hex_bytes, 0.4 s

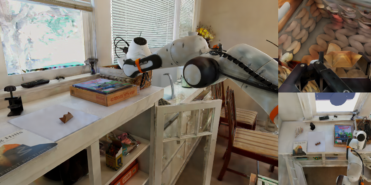R -87 247 1176, -27 69 67, 93 36 0, 62. Camera 303, 0 29 96, 100 0 0

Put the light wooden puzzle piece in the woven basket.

7F380E8157F97F17F2BDD
